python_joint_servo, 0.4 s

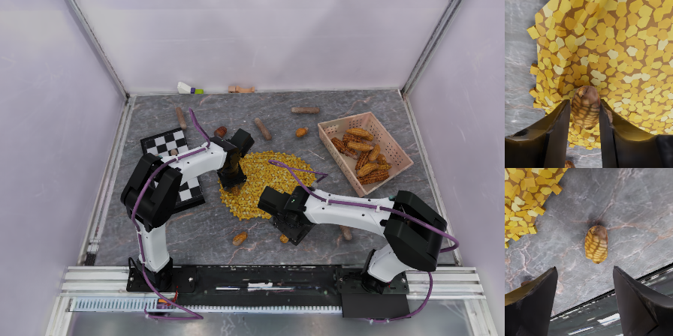R joints 61 90 55 -51 14 104, 138 -62 55, 24 -5 -97, -67 -73 -12, 55. L joints -35 110 73 -45 -10 -58, 296 101 32, 21 7 -98, 40 -92 2, 24. Camera -153 0 959, 49 4 -87, 1 -100 -4
right.servo_j([1.068, 1.574, 0.954, -0.891, 0.238, 1.820])
right.gripper.move(0.055)
left.servo_j([-0.605, 1.928, 1.281, -0.787, -0.181, -1.005])
left.gripper.move(0.024)

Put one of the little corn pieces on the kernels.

left.servo_j([-0.623, 1.930, 1.278, -0.799, -0.210, -1.030])
left.gripper.move(0.010)
